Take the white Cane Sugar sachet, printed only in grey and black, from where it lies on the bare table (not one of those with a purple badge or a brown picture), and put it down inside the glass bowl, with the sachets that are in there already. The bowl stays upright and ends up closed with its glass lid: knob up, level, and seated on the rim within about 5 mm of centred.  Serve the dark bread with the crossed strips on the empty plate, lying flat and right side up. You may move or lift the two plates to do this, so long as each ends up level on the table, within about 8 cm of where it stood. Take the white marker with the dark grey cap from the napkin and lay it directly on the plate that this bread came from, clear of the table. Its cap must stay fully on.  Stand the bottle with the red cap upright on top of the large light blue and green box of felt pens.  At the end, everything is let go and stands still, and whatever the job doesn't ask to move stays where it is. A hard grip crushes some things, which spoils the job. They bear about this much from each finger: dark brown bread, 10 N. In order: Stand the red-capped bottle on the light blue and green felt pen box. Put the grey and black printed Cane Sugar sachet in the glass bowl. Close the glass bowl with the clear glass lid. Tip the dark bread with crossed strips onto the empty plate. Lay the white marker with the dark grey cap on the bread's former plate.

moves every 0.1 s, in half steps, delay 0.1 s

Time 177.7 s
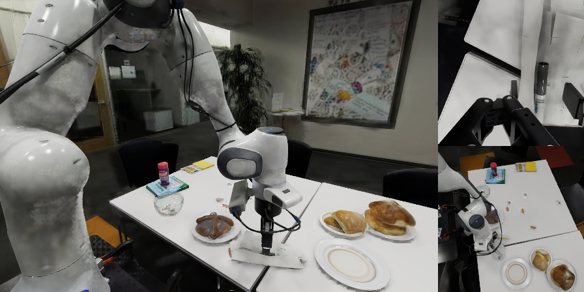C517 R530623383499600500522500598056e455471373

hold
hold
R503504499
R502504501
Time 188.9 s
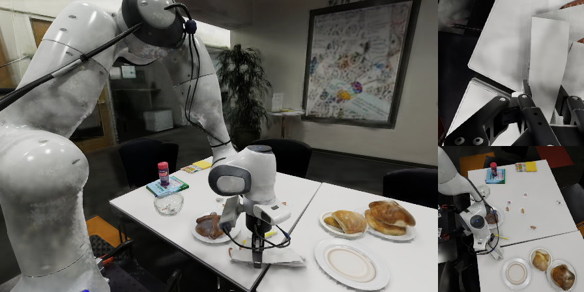C517 R524636380499600494523506597030e459478380

R489492490492500504495
R491494490492502504495
R492496493495502502495
R492496491
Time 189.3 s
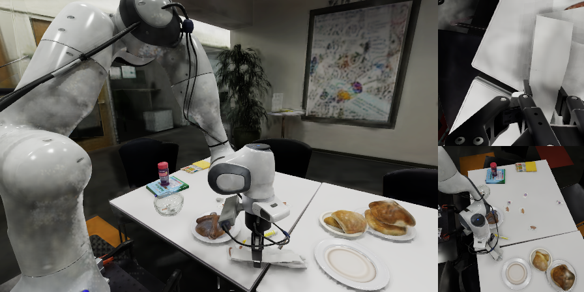C517 R523635380499600491522509597029e457478381

R492498491
R494498492
R496498494
R496498499
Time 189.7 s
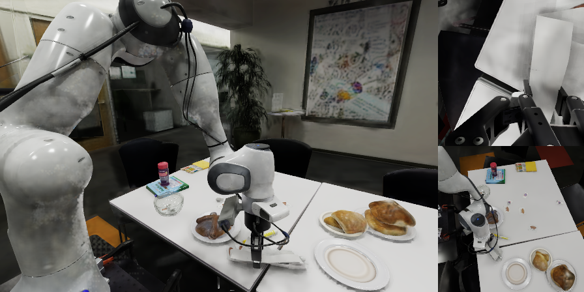C517 R523635379498599490523510597029e457478382

hold
hold
hold
hold
